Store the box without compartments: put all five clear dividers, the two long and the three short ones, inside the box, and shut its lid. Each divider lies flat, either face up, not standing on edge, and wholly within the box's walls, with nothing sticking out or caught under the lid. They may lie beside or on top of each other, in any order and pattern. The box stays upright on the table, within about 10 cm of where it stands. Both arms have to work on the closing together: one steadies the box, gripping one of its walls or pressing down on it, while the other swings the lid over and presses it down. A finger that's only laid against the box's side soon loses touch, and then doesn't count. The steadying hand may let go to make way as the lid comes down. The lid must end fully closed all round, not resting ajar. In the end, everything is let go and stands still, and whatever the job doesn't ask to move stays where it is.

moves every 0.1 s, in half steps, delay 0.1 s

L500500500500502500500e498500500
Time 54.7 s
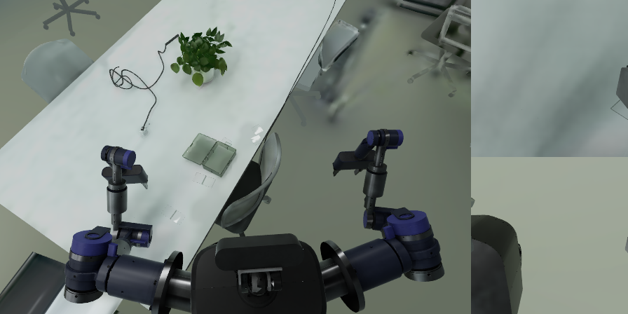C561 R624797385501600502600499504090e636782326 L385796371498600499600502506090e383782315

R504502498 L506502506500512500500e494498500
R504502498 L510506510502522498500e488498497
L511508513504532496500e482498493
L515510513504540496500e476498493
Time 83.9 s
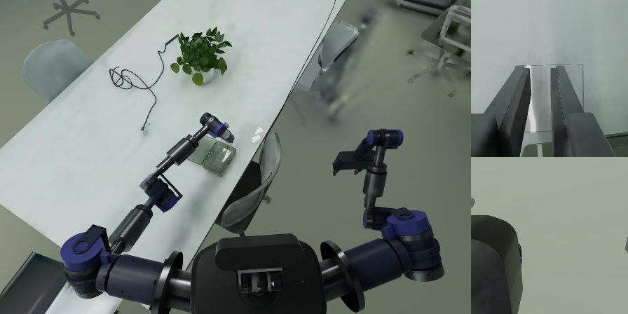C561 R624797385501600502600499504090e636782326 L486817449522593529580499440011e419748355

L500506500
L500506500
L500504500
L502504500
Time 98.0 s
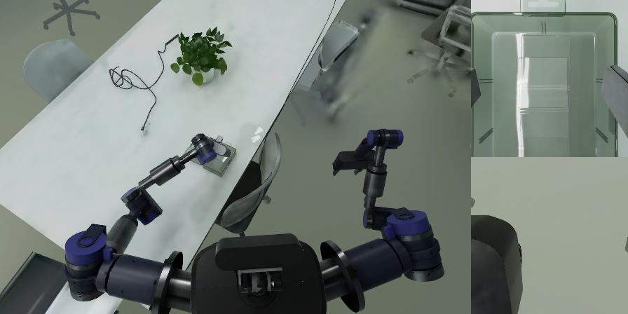C561 R624797385501600502600499504090e636782326 L480801423523590537588497452079e396761345

L413444468491478474500
L415444468491476472500
L417446468493476472500
L419448468493476474500
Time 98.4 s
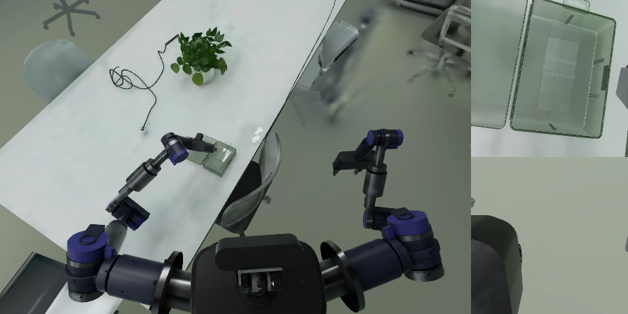C561 R624797385501600502600499504090e636782326 L463787416535586538592476468089e381765338

L455472484497486486500
L490494498
hold
hold
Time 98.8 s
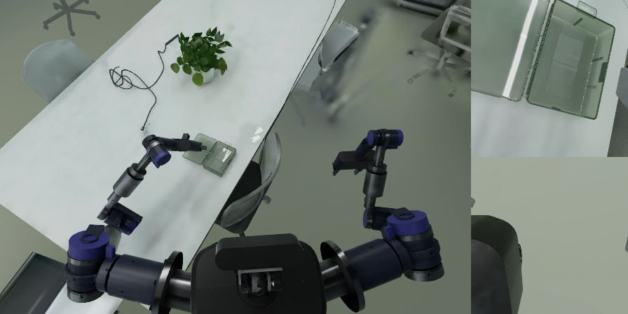C561 R624797385501600502600499504090e636782326 L454782414539583539592468477089e373767333

hold
L500506500498498496500e494502494
L500518500497492488500e483510479
L500534498495484480500e470518458
L494546498493476472500e457524442
L488552495492470468500e447524427
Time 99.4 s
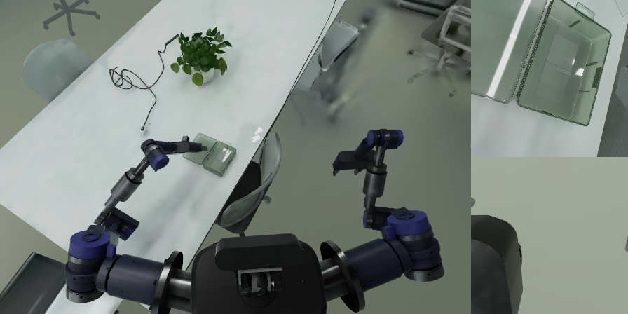C561 R624797385501600502600499504090e636782326 L455787413546579541589456486089e369770326

L480554491490468463500e444520419
L475552489490468461500e440514413
L469546486490468463500e442506415
L467536484492472468500e448500423
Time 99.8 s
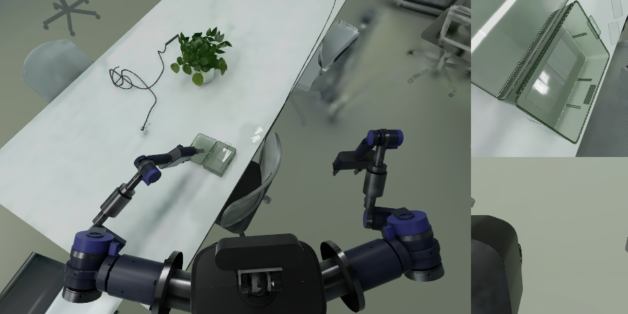C561 R624797385501600502600499504090e636782326 L451797412556568548573432511089e357773310

L469528484493478472500e457496434
L475520487493482480500e468494450
L484512491495490488500e481496471
L494504496e493498488
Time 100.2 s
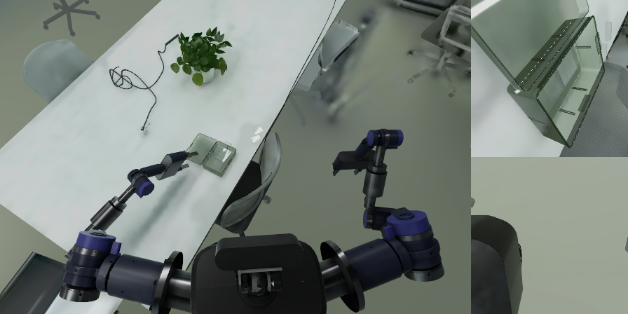C561 R624797385501600502600499504090e636782326 L446802409560559554556421525089e349773297

hold
hold
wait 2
R495500512e496498506
R484502541504498504500e485492521
